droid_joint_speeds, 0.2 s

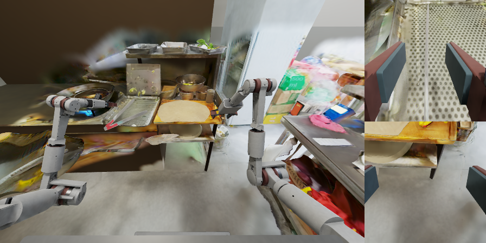R joints 153 -96 -92 -89 -3 118 1, 696 -222 122, 56 2 -83, 4 -100 0, 78. L joints -123 -76 98 -112 -16 85 -9, 788 442 155, 84 -11 -54, -12 -99 1, 39. Torso joints 387. Base. Head 0 38. Camera 112 -1 554, 78 0 -62, 0 -100 0

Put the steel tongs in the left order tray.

[0.00, 0.00, 0.00, 0.00, 0.00, 0.00, 0.00, 0.00, 0.04, -0.02, 0.01, 0.08, 0.03, -0.11, 0.02, 0.51, 0.000, 0.000, 0.000, 0.00, 0.00, 0.00]
